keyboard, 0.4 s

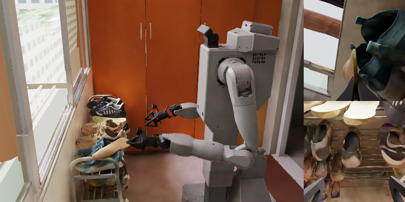R -33 848 1905, -92 38 -8, -9 0 100, 89. L -125 754 1422, -92 -14 -36, -23 95 21, 4. Base. Camera 857, 0 34 94, 100 0 0

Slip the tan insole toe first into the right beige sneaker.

L> d14 r42 w23 i2 e5 l4 x4
